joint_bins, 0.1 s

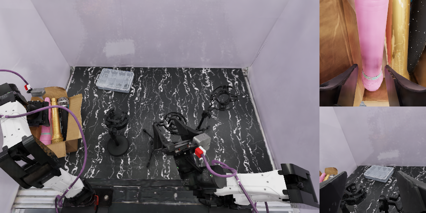R joints 84 68 37 76 56 -22, 177 -22 374, 86 32 39, 44 -86 -27, 77. L joints 38 95 86 -60 7 32, 280 523 157, 35 12 -93, 11 -99 -9, 42. Camera -82 4 899, 53 0 -85, 1 -100 1

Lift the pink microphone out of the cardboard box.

128 128 128 128 128 128 230 128 128 128 129 128 128 125
